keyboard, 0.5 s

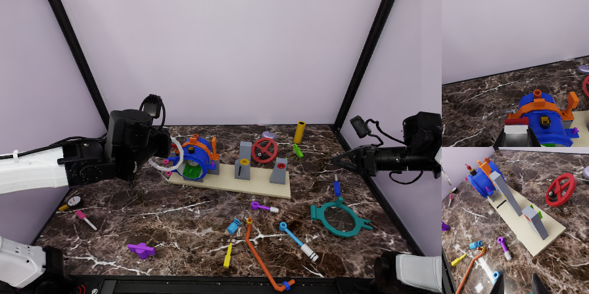R 311 417 429, -75 47 47, 65 38 66, 24. L -170 352 488, 15 28 95, 98 9 -18, 19. Camera 634, -1 65 76, 100 2 0

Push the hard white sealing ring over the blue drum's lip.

L> d30 f47 s9 i3 e1 l2 x19
